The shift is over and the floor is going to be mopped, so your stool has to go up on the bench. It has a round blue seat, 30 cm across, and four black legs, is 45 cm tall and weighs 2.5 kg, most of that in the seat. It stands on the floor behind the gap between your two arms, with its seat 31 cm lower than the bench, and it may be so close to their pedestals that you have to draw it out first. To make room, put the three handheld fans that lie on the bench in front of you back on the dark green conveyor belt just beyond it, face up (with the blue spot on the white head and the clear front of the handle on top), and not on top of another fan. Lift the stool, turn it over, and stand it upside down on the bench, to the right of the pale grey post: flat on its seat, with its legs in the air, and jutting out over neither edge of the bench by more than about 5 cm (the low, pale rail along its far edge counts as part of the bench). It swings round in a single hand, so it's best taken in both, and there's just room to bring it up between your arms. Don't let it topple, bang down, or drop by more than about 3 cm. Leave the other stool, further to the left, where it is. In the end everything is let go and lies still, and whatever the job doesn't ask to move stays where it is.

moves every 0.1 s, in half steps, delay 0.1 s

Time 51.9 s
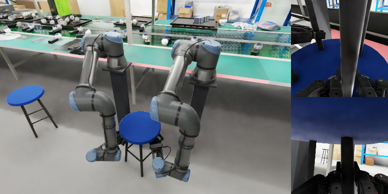C537 R511733455486469594599488511021 L469733450583463542454495588020

R501500497500500500479 L500498500500500500480
R501500497500500500479 L500500500500500500480
L499498498499500498480
hold
hold
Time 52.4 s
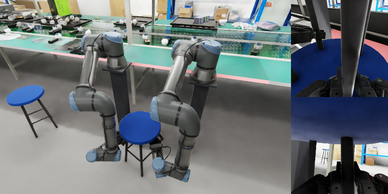C537 R511733455486469594599488511021 L469733450583463541454495588020

hold
hold
R499478498 L500478500
R499456498 L500456500
R499458498 L498458501
R499480496 L499480498
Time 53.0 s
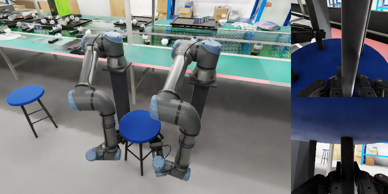C537 R511729455486469594599488511021 L469728450583463541454495589020

hold
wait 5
R501478502495500497490 L499480503496500499490
R502456506490500495490 L500460506491500497490
R504426511481502493490 L502434514483500493490
R505416515477502493490 L504422518478500490490
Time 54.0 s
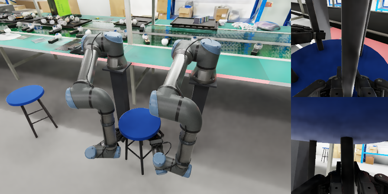C537 R511723456486473595599487511021 L469723451583463543454499589020

R505398523469502489490 L504408526469502487490
R505392528464502486490 L503402530462504487490
R506388532459504484490 L504400532458504486490
R506392534457504484490 L506404532458502486490
R509396535458504486490 L508410533457502484490
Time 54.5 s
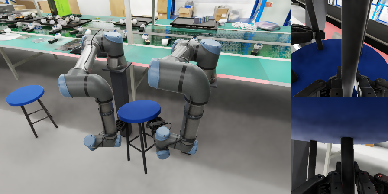C537 R512700461486501599597481514021 L470703457581468550457527586020

R510400537458502486490 L508412533456502487490
R510406537458502486490 L508416531456502487490
R510408537458502486490 L509416529457500489490
R510410539457502489490 L509418529458500486490
R512410538457502489490 L511418528457500489490
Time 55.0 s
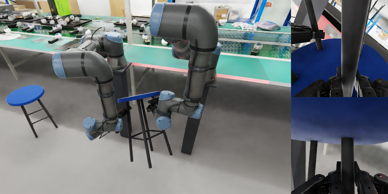C537 R514677469490536593595477519021 L472683464578478558463559572020

R512412538457500489490 L511420528457500489490
R515414539457500489490 L512418525455500491490
R515418539457500489490 L512418525455498491490
R515420541457500491490 L514416525455498491490
R517422541457498491490 L516416522456496493490
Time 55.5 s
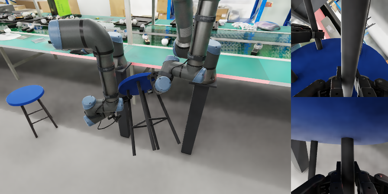C537 R516657478494566575593477528021 L475665470577494563468583547020

R517422541456496493490 L517414522456496493490
R520422538455496496490 L519410519455496497490
R520422538455496497490 L519408521455496497490
R525420538456494501490 L521400521456494501490
R525418538457494503490 L524396522456494501490
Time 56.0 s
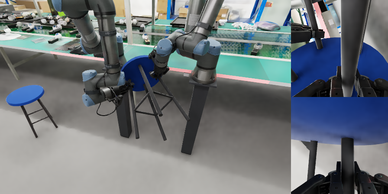C537 R520639486495588547592486537021 L479645475575514565471595514020

R530418536458494507490 L528386523456494508490
R532418536459496509490 L531382526457496510490
R536418533462496512490 L534378527462498514490
R537418530466498513490 L536380528467498515490
R538418528471500515490 L536380528471500515490
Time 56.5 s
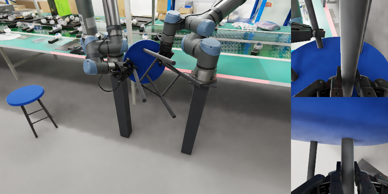C537 R527618495485598513590508542021 L487615482570542558463591480020

R538418526474502517490 L537382530472502517490
R535420525476504518490 L536382535474506519490
R500500500500500500490 L500500500500500500490
R500500500500500500490 L500500500500500500490
R499506498 L501496504
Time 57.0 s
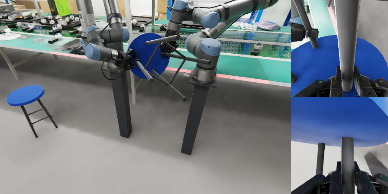C537 R531611497480598505590516540020 L489611484569546556462589475021

R497500499 L507492502
R497496499 L504490501
R497496499 L501496497
R497494499 L499496496
R497496499 L496506493
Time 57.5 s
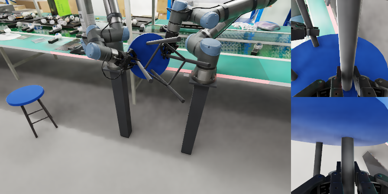C537 R532611497481598505590515540021 L489610484568546556461588475021

L498508494
L499506496
hold
hold
hold
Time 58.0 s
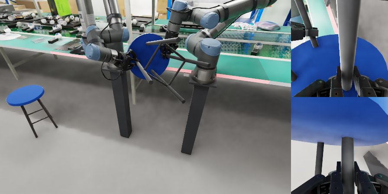C537 R531611497481598505590516540020 L488611483568546556461589475021

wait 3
R503496503 L502488499498502501490
R503496503 L503476501497502503490
R504496505 L503466503495502504490
R503498503502498499490 L503466503495502504490
R501496504 L504470501494502502490
R509476508494500506490 L513450508489502506490
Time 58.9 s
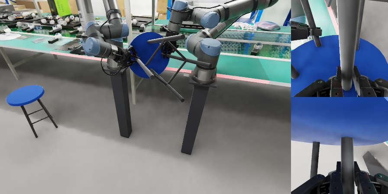C537 R532611498481598505590515541021 L489606484568550554458587472020

R515456514487502512490 L523430518486504509490
R525432519483506518490 L533400531481506514490
R527424519481508519490 L535392537480508517490
R529422518481510521490 L537386543481510519490
R526426517481510521490 L537390543481512519490
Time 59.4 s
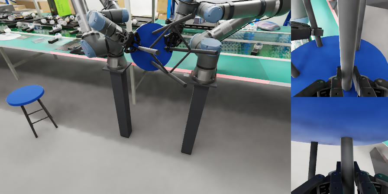C537 R537600501472596496589528535021 L494588490564563545449578465020

R519450513487508519490 L529422533488510514490
R511470509492506513490 L522450522490506509490
R504484507495504510490 L517472514494504506490
R505484509497504509490 L517470515494504506490
R505482509495504512490 L517470515495504506490
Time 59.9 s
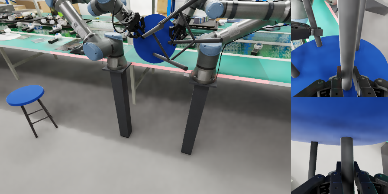C537 R542592504462592489588540527021 L499575497559573535438569462020

R502486506497504509490 L512476511497504503490
R501488504497504509490 L514478512495504504490
R504492505497504509490 L515478514495504506490
R507490508495506512490 L521472519494506508490
R504488507496506514490 L519472519496506508490
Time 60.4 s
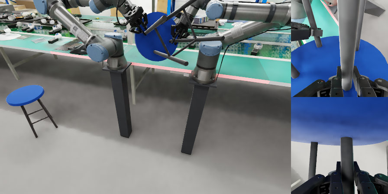C537 R544590505456589488586546522021 L502571500556577530433563462020

R504490507495506512490 L519474521494506508490
R501492504499502509490 L514482512497502505490
R502492506497504509490 L515484514497504505490
R503494503497504511490 L517484515495506506490
R506492506496508514490 L521480525494508508490
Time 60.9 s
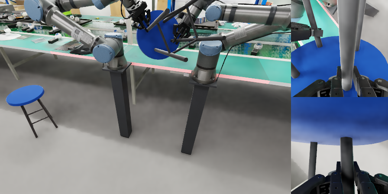C537 R546590506450586487584552517021 L505567503552582526427558463020

R506492506496506514490 L522480522494508508490
R504492507495506512490 L519482519498506507490
R502494506495506512490 L519486519495506506490
R504496505495508510490 L519488521494508506490
R504496507495510512490 L521488525494510506490
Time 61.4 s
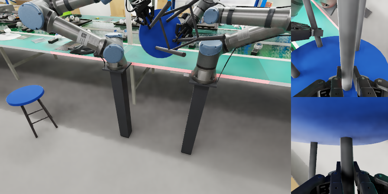C537 R548590508443581487581558510021 L509564508547586519421551465020

R504494507495508512490 L521486525494510506490
R502494506495506510490 L517488520495508506490
R504494505494506508490 L519490521493508504490
R503496503494508508490 L520494523493510504490
R506496505494510508490 L521496527491512505490
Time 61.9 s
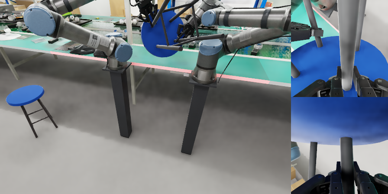C537 R550591509438577487578563501021 L513563513543590512416544468020

R506496505492510509490 L521494527493512504490
R506496506492510509490 L521496525493510504490
R504498507492510509490 L519500526490510503490
R504498505492510507490 L517502526488510502490
R502498506491510505490 L517504528488510502490
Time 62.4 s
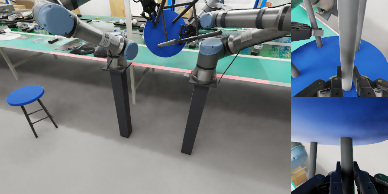C537 R553592510433573487574566490021 L517563519540592502412539472020

R504498505491510505490 L519502527490510501490
R504498507491510505490 L519504527490510501490
R502496508492508507490 L516502524490510501490
R502498508491506505490 L514506525490510501490
R500498506491506505490 L514508525490510501490
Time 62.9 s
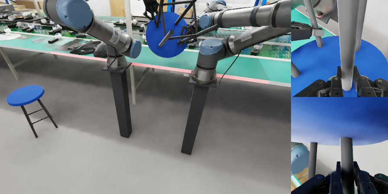C537 R554593511430571487572567479021 L520564525538592491409535476020

R502498508490508503490 L515510527487508500490
R501498508489508504490 L515510527487508500490
R501498508489508504490 L514510525487508500490
R501498508490508503490 L514510525487508500490
R501496508490508503490 L514510525487508500490
